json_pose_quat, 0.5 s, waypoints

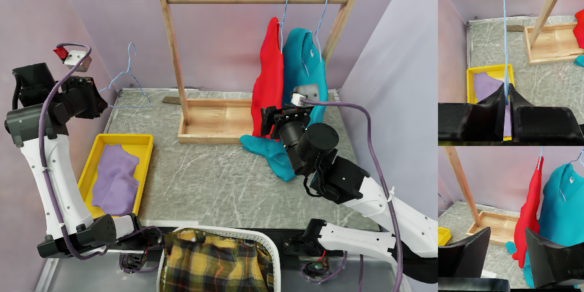R 245 -133 425, 97 23 7, 23 -97 0, 60. L 278 344 404, 87 -10 -48, -11 -99 1, 3. Camera -185 -11 884, 56 4 -83, 3 -100 -2
{"right": {"position": [0.245, -0.133, 0.425], "rotation": [0.084, -0.679, -0.079, -0.725], "gripper": 0.060}, "left": {"position": [0.278, 0.344, 0.404], "rotation": [0.035, 0.858, -0.045, 0.511], "gripper": 0.003}}

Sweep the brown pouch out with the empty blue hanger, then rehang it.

{"right": {"rotation": [0.084, -0.679, -0.078, -0.725], "gripper": 0.062}, "left": {"position": [0.450, 0.346, 0.348], "rotation": [0.039, 0.846, -0.121, 0.518], "gripper": 0.000}}
